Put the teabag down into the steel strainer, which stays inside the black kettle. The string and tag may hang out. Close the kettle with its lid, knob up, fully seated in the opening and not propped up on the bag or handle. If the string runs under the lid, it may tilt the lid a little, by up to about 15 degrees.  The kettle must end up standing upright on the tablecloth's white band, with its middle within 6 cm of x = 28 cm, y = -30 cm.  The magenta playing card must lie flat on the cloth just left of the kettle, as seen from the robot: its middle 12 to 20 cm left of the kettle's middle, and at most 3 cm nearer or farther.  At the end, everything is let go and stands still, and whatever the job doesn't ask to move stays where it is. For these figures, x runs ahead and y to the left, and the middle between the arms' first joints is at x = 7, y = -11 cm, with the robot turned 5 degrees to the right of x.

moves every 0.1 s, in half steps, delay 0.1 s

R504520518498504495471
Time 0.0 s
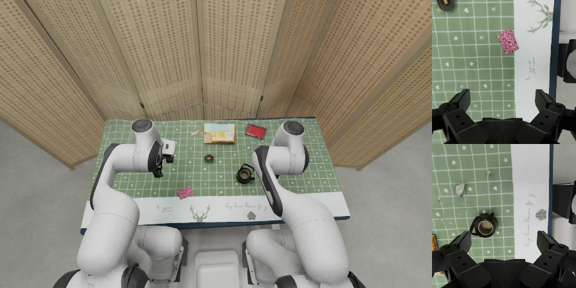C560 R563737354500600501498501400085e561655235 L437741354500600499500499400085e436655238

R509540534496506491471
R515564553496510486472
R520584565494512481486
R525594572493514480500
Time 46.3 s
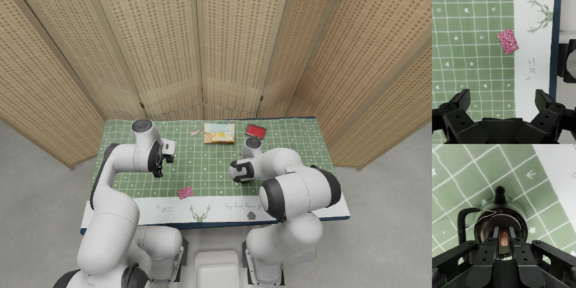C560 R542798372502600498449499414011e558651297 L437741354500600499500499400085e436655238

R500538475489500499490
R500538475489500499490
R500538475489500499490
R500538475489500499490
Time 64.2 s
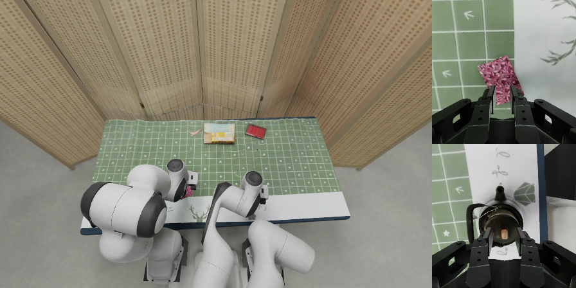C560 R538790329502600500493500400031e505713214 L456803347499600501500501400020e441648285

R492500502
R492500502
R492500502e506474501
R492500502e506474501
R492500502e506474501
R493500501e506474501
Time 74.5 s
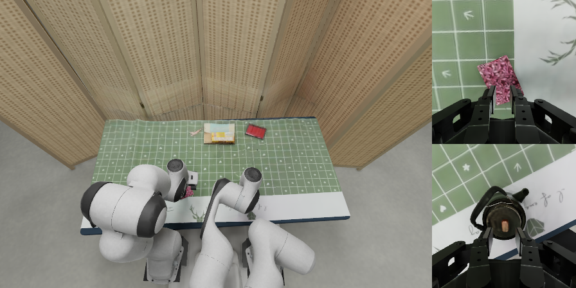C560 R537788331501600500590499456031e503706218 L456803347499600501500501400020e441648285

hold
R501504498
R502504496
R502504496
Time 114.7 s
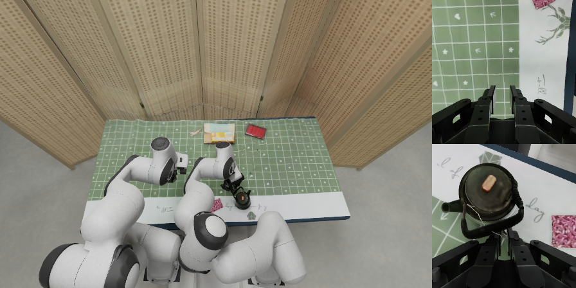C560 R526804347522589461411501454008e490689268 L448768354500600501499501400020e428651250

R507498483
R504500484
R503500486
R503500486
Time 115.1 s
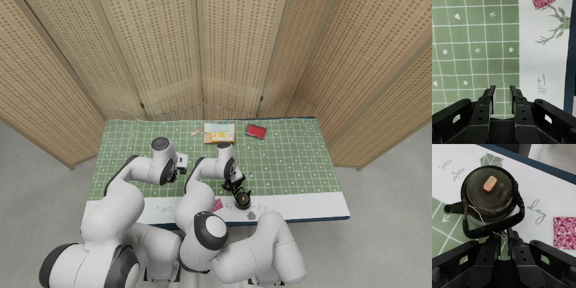C560 R527804346521589460411501454008e490689268 L448768354500600501499501400020e428651250

R503500486
R500500487
R498500490
R498502495
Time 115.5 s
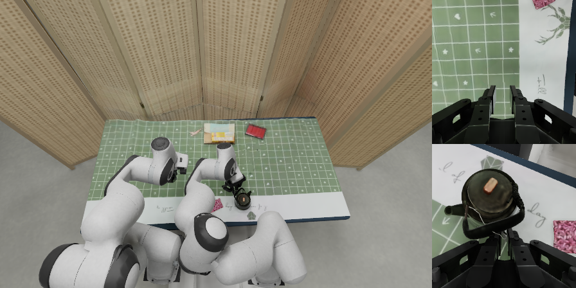C560 R527803345522589460412501453008e490689267 L448768354500600501499501400020e428651250

hold
R496502503
R496502503
R496502503
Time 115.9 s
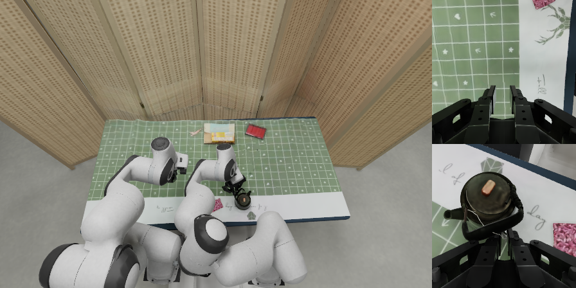C560 R528803344522589461412501453008e490688266 L448768354500600501499501400020e428651250

R496502503
R496502503
hold
hold
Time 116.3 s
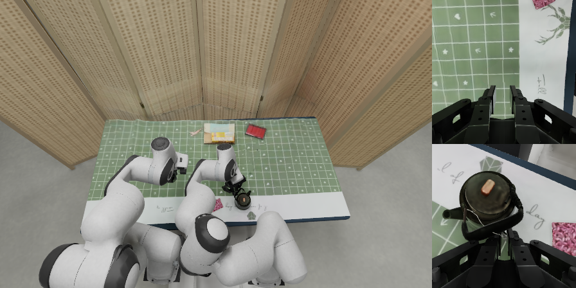C560 R527803344521590461412500453008e491687266 L448768354500600501499501400020e428651250

hold
hold
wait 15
R500500500502488501492
R498498499500474500492
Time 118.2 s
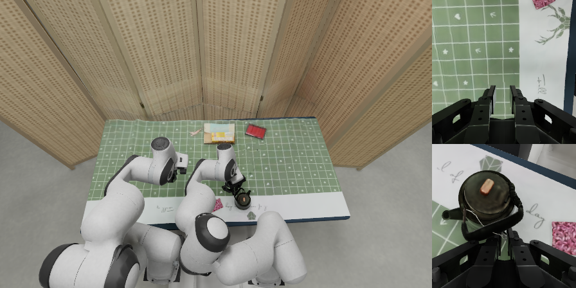C560 R527804344521590461412500453008e491687266 L448768354500600501499501400020e428651250

R499496497500462500492
R499492493501452498492
R505486487499446497492
R513478480500444496492
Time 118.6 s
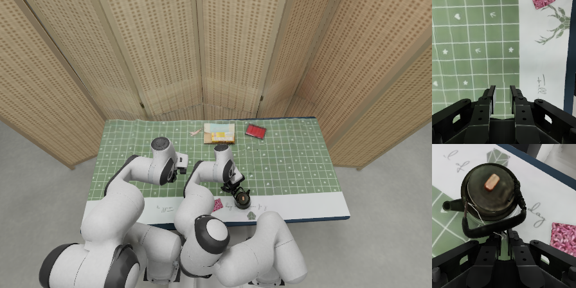C560 R525804346524590465420499441008e491688264 L448768354500600501499501400020e428651250

R525472475498452495492
R531464471498462495492
R537460470498474495492
R538458471499484497492
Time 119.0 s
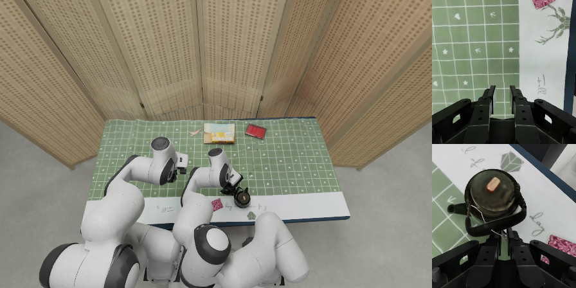C560 R525802344532590471433500426008e492687257 L448768354500600501499501400020e428651250

R541460470499488497492
R540460467497492496492
R540464467497492496492
R537468465495492497492
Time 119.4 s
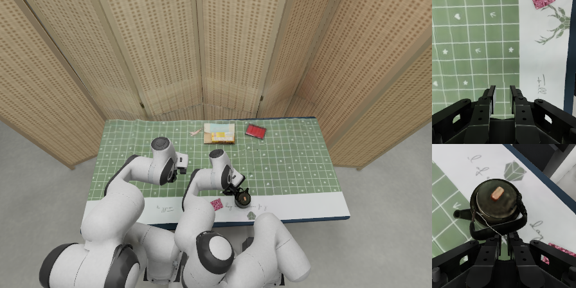C560 R528798342533591473435501424008e494686253 L448768354500600501499501400020e428651250

R530476469495492497492
R525482470495494497492
R522484476495494497492
R521484477495494497492
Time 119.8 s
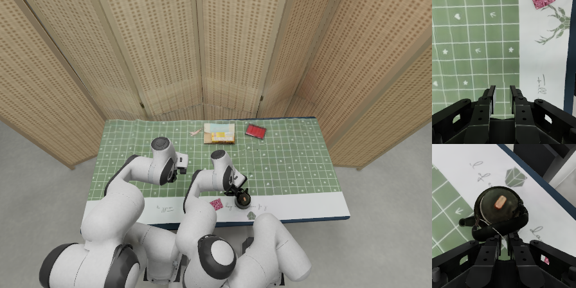C560 R529797341533591474436501424008e495685250 L448768354500600501499501400020e428651250

R520484479495494497492
R520484479495494497492
R516486479494494499492
R509490484
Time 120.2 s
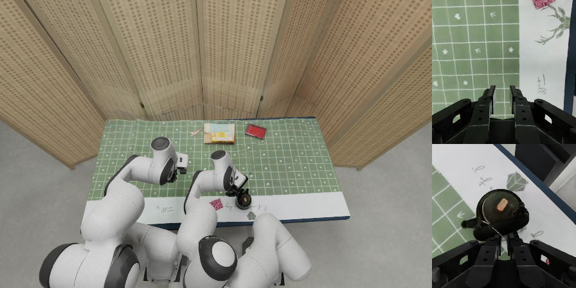C560 R531796340535590474437502423008e496685250 L448768354500600501499501400020e428651250

R501496489
R497498496
hold
hold
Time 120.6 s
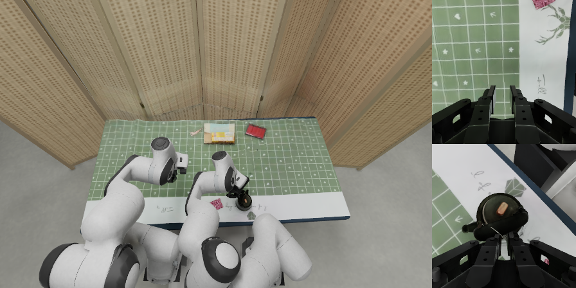C560 R532795338534590473438500422008e497683249 L448768354500600501499501400020e428651250

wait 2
R498500504
R498500504
R498500504
R498500504
R500500504
R500500504
R500500504
R500500504
R500500504
R502500505
R502500505
R503502504
R501502503
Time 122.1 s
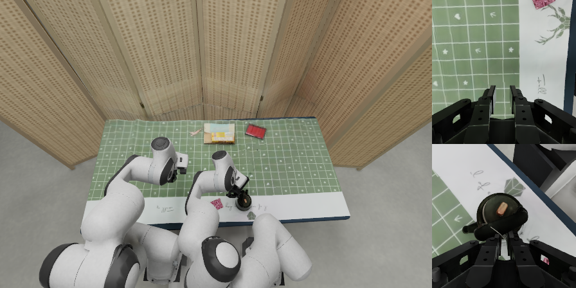C560 R532795338534590472438499422008e497683249 L448768354500600501499501400020e428651250

hold
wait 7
R505498512
R507498522
R509496534
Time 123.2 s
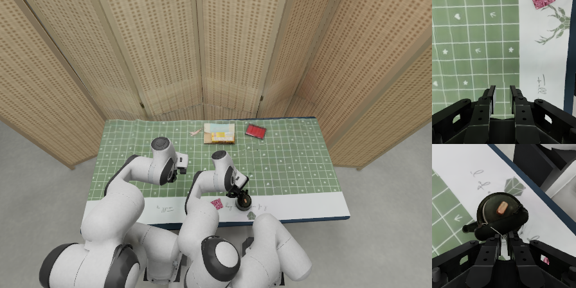C560 R531795338534590472438499422008e497683250 L448768354500600501499501400020e428651250

R512496545
R514500551
R516502551
R514510551
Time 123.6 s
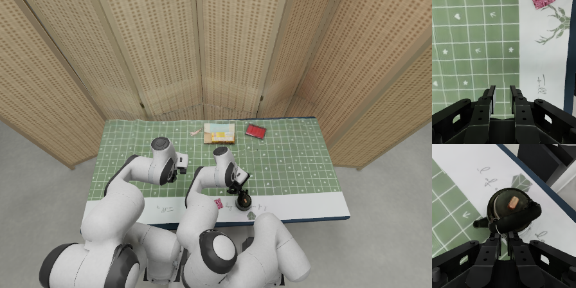C560 R533795344534590472437499423007e495684255 L448768354500600501499501400020e428651250

R512516550
R502524539
R491530534
R478530520
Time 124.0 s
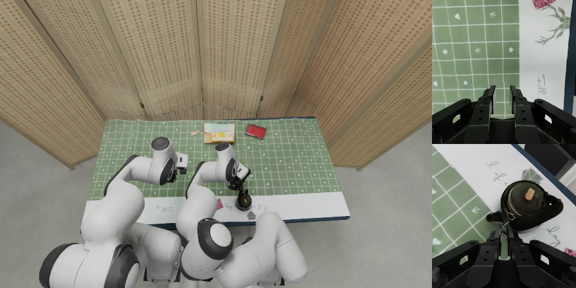C560 R534798349534589470437498423007e492685263 L448768354500600501499501400020e428651250

R468530513
R462524498506498501493
R462518491506500501493
R468512492509502500493
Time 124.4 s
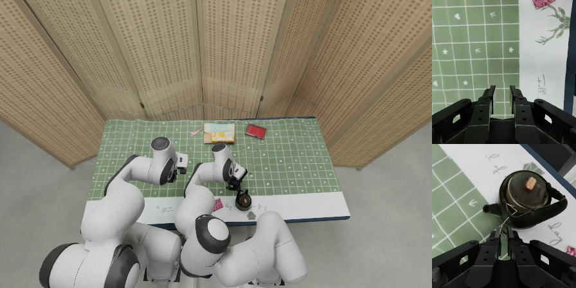C560 R532801350535589470439497421007e491687265 L448768354500600501499501400020e428651250

R473506488509502500493
R474504486508502502493
R477504483508502502493
R479504480508504502493
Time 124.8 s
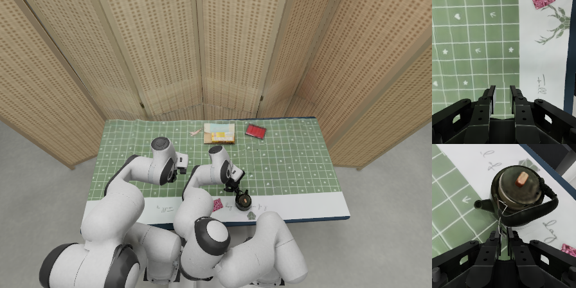C560 R529803348536588470439498421007e491687263 L448768354500600501499501400020e428651250

R484504483508504502493
R487502477508504502493
R490502476507504504493
R490502476507504504493
